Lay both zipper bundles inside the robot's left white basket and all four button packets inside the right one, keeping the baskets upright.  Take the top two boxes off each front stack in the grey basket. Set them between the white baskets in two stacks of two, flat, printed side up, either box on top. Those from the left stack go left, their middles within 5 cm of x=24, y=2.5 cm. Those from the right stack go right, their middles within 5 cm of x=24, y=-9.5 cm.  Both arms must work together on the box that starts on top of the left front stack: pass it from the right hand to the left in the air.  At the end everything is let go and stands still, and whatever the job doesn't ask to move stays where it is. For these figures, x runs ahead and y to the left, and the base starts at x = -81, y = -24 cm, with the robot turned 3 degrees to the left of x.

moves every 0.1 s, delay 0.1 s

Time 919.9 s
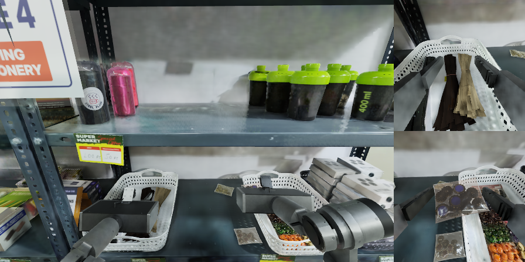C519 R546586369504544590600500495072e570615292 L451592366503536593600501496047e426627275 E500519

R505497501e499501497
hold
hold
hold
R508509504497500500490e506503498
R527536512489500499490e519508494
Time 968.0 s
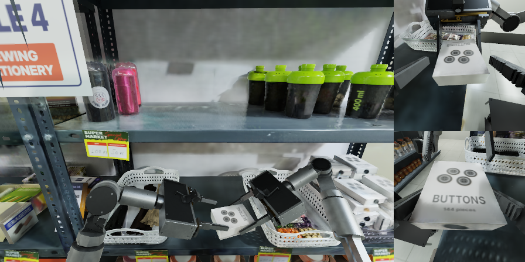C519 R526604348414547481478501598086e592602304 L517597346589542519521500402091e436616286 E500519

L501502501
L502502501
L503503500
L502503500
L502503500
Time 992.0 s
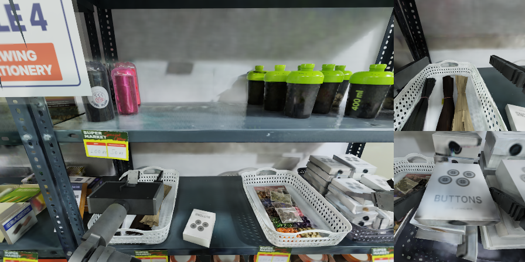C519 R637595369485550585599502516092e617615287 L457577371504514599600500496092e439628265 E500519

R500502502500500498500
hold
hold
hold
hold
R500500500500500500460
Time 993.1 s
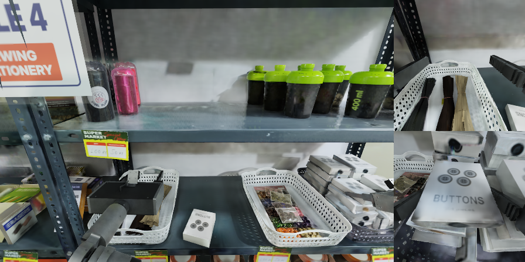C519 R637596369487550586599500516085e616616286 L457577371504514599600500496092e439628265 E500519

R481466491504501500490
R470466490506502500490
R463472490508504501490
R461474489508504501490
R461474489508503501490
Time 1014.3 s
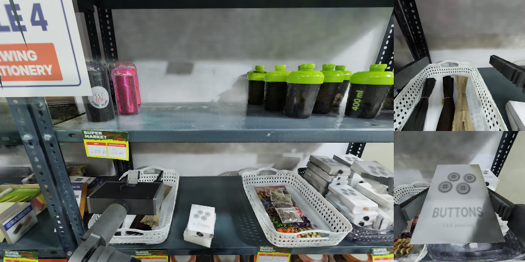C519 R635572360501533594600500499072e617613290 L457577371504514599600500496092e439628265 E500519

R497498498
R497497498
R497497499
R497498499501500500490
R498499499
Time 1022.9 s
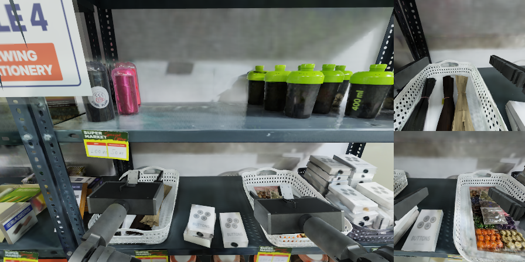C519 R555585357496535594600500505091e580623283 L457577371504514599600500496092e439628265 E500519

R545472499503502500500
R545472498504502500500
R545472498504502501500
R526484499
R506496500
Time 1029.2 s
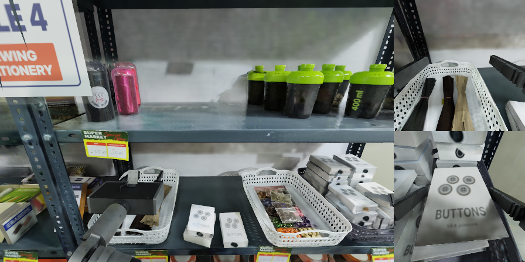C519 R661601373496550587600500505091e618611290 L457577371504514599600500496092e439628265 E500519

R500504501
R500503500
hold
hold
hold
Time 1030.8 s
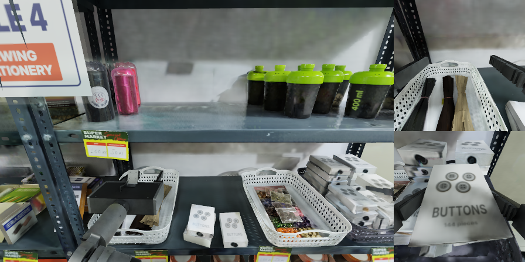C519 R651589368496544589600500505080e615610293 L457577371504514599600500496092e439628265 E500519

R462467483508500500490
R461466483508499500490
R461466483507499500490
R479481490504500500490
R495496498
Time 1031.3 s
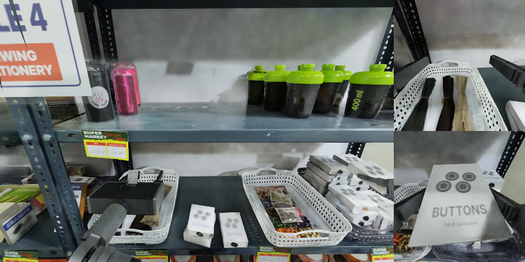C519 R631571359495532595600499505080e607608297 L457577371504514599600500496092e439628265 E500519

hold
hold
hold
R498501501e499500500
R492505505498500501490e496502499
R484510509495500502490e492503499
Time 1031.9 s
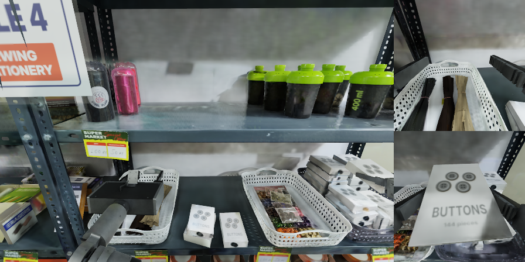C519 R630571359495531595600500505080e605609297 L457577371504514599600500496092e439628265 E500519

R476515512493500501490e487506498
R469519514492501501490e483509495
R462523515492501501490e479511493
R456525514492501500490e476512492
R451526512492502500490e475512490
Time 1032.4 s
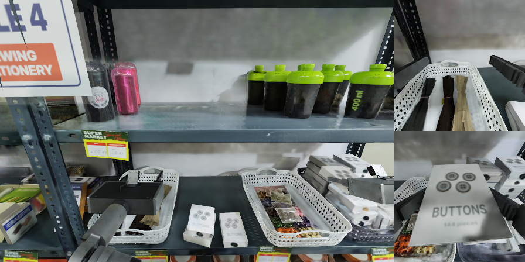C519 R613581366496544590600502503080e597613295 L457577371504514599600500496092e439628265 E500519

R447525510493503499490e473512489
R444523507494503498490e473512487
R441521503496502497490e473511486
R440517499499502497490e472511483
R440513495501501498490e473510483
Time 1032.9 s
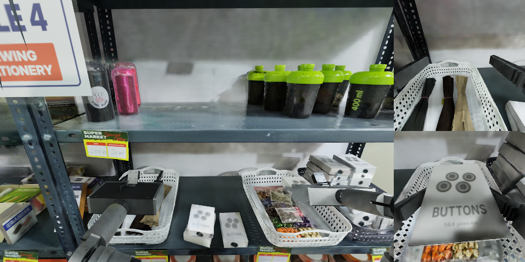C519 R583594370502553585600500497080e582619288 L457577371504514599600500496092e439628265 E500519

R440508492502501498490e475508483
R441504489504500498490e476507483
R444499486506499498490e479507482
R448496485507499499490e481505484
R454494484507499501490e483504485
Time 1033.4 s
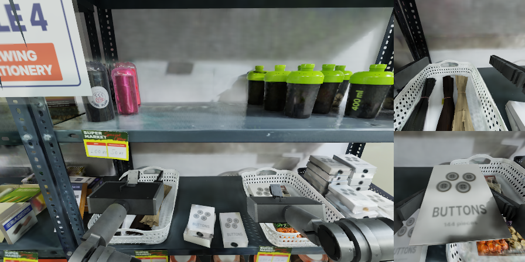C519 R552596364505546588600497496079e570624279 L457577371504514599600500496092e439628265 E500519

R460493484506498501490e486503487
R467493487505498501490e489502490
R477494490504499501490e492501493
R487496494e496501495
R495498498e499501498
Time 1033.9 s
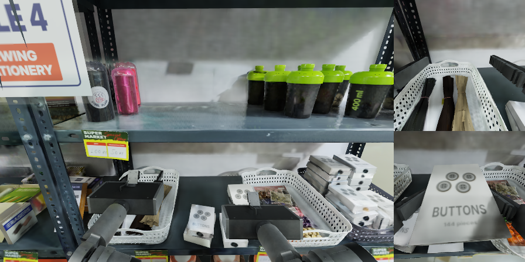C519 R534593358502538593600499498079e563625273 L457577371504514599600500496092e439628265 E500519

hold
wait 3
R495519501497500500490e503505493
R485556501489500500490e504511482
R484563499487500500490e503510481
R493530498494499500490e502505490
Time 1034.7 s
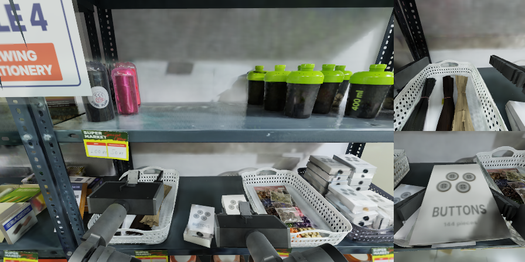C519 R530607358502547588600500498079e563627269 L457577371504514599600500496092e439628265 E500519

R499505499
hold
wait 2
R500501500
R500503500
R500504500
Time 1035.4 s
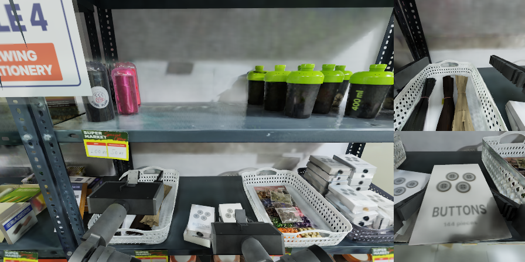C519 R528612357501549587600500499079e564628267 L457577371504514599600500496092e439628265 E500519

R500504501
R500502501
R500502500
R500504500
R500504500
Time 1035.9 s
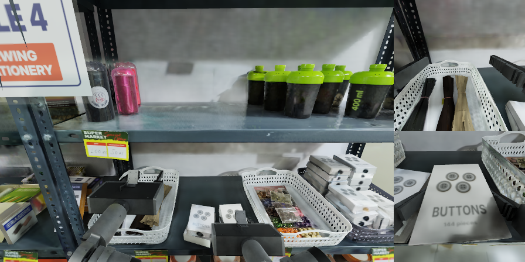C519 R529613358501549587600500499079e565629266 L457577371504514599600500496092e439628265 E500519

R500504500
R500502500
R500503500
R500504500
R500504500
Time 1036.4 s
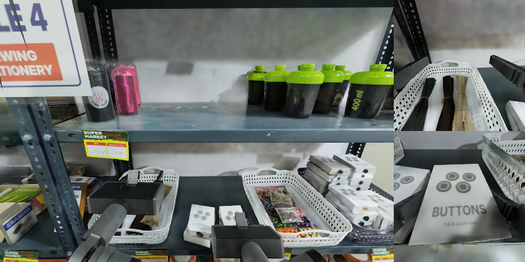C519 R529615358501549587600500499079e566630265 L457577371504514599600500496092e439628265 E500519

R500504500
R500502500
R500502500
R500504500
R500504500
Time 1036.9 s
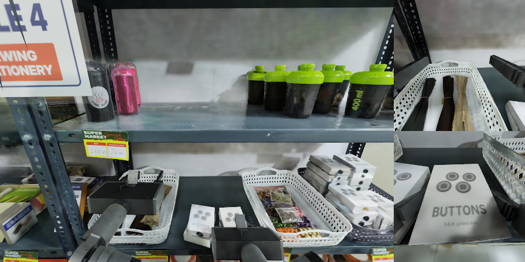C519 R529617358501549587600500499079e567630264 L457577371504514599600500496092e439628265 E500519

R500500500
R500500500
hold
hold
R500501500500500500514
R500501500500500500514
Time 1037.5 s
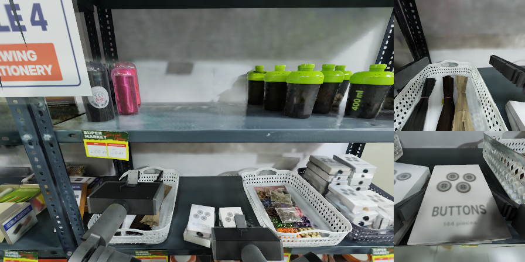C519 R529617358501548588600500499080e567631264 L457577371504514599600500496092e439628265 E500519

R500500500500500500510
hold
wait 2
R500483495502500500500
R500465490503500500500
R504460489504497500500
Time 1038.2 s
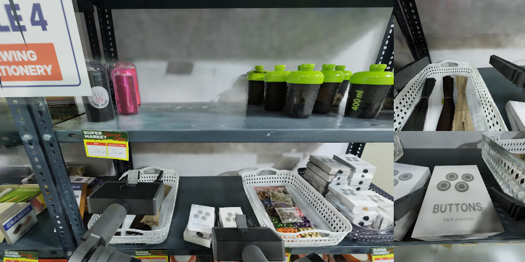C519 R529613356501548588600499499091e566630265 L457577371504514599600500496092e439628265 E500519

R508461488505495500500
R510462489505495501500
R511463489504494501500
R507479494502497500500
R501495499
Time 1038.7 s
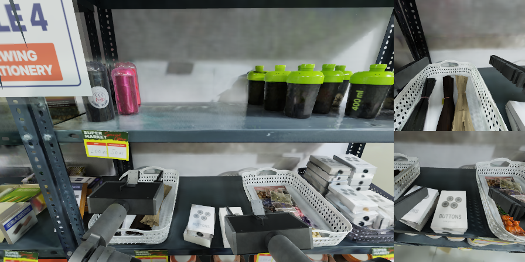C519 R534593350493541591600499507091e563626271 L457577371504514599600500496092e439628265 E500519

hold
hold
hold
hold
hold
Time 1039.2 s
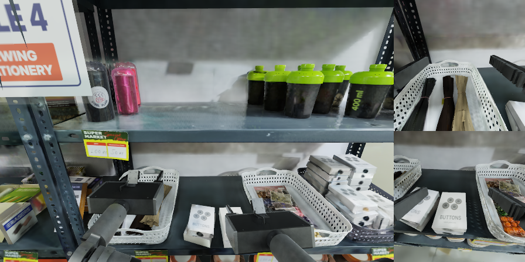C519 R533592350493540591600499508091e563626272 L457577371504514599600500496092e439628265 E500519

hold
hold
hold
hold
hold
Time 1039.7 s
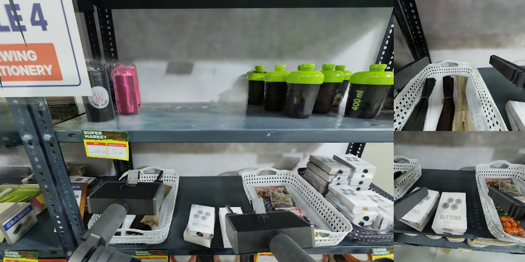C519 R533592350493540591600499508091e563626272 L457577371504514599600500496092e439628265 E500519

hold
hold
hold
hold
hold
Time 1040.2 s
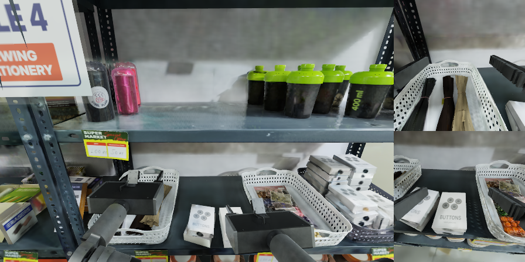C519 R533592350493540591600499508091e563626272 L457577371504514599600500496092e439628265 E500519

done
